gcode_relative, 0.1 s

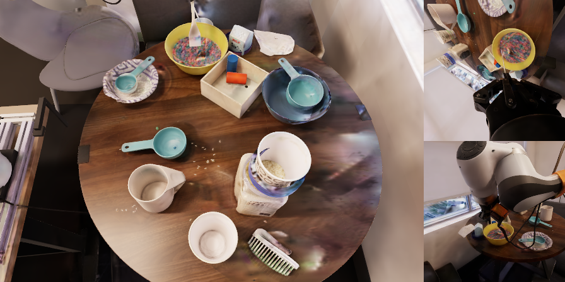R 665 301 185, 45 -50 -74, 3 84 -54, 4. Camera 669 -330 619, 4 45 -89, 100 -6 1

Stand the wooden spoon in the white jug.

G91 G1 X-2.9 Y-14.8 Z4.1 A0.8 B0.0 C0.1 S0.3
